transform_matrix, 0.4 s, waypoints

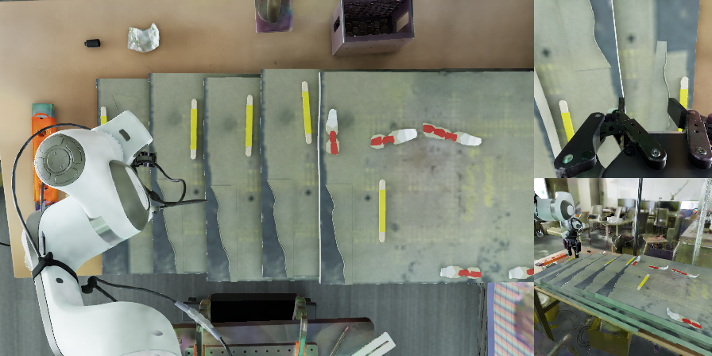R 593 273 73, -1 -1 -100, 9 100 -1, 60. Camera 614 9 1046, -6 -1 -100, 2 -100 1
matrix: -0.996 0.086 -0.006 0.593 0.086 0.996 -0.006 0.273 0.006 -0.006 -1.000 0.073; gripper: 0.060

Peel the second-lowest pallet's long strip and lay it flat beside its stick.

matrix: -1.000 -0.022 -0.009 0.470 -0.022 1.000 0.000 0.202 0.009 0.000 -1.000 0.086
